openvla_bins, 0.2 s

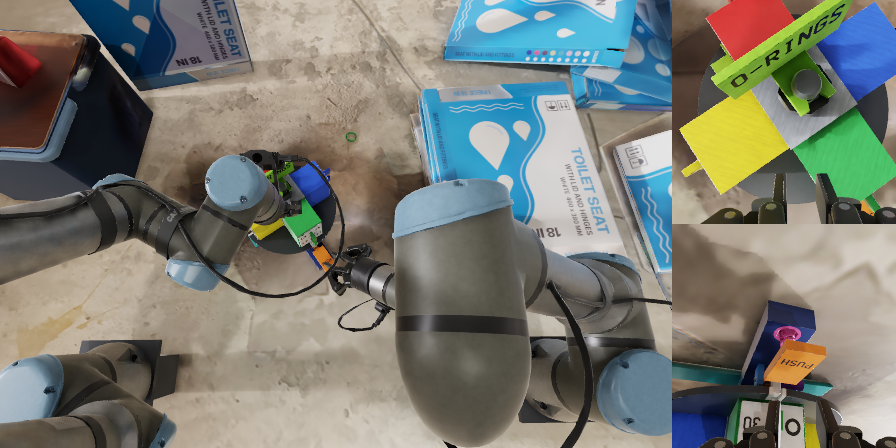R -8 92 839, -59 -16 79, -57 77 -28, 27. L -134 -24 760, 2 9 100, 100 -4 -1, 22. Camera 945, 1 -33 -94

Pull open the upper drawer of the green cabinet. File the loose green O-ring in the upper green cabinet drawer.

128 127 126 128 128 129 76 130 124 126 127 128 128 66
